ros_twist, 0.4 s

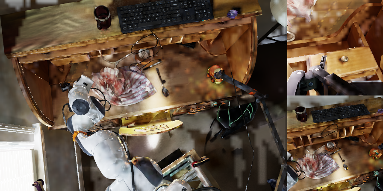R 779 85 250, 66 -2 -75, 28 94 22, 88. Camera 291 -42 1385, 19 -12 -98, -54 -84 0

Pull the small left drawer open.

twist: {linear: {x: -0.001, y: -0.001, z: 0.001}, angular: {x: 0.00, y: 0.00, z: 0.00}}
gripper: {position: 0.088}
